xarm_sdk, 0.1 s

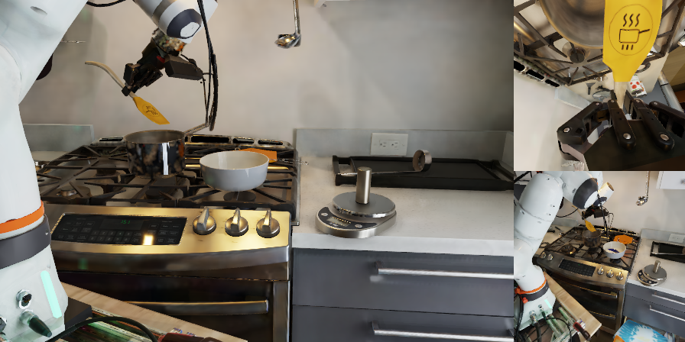R 584 299 274, -15 69 -71, -99 -5 15, 18. Camera -318 -554 414, 85 43 -30, 45 -89 -1
arm.set_servo_cartesian([583.5, 298.6, 273.5, 167.9, 43.2, -95.4])
arm.set_gripper_position(178)

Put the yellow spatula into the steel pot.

arm.set_servo_cartesian([584.9, 298.2, 244.2, 173.0, 51.8, -87.2])
arm.set_gripper_position(0)
